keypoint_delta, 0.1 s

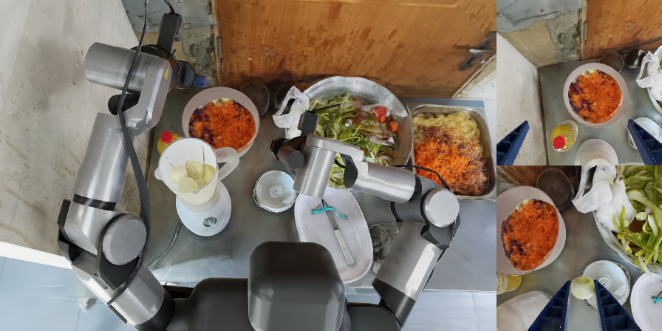R 118 958 389, -11 87 48, 95 23 -20, 24. L -153 744 493, 9 82 57, 98 2 -18, 101. Camera 1261, 1 94 34, 100 -1 0

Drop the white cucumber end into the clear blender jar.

R475441477472488499460491516
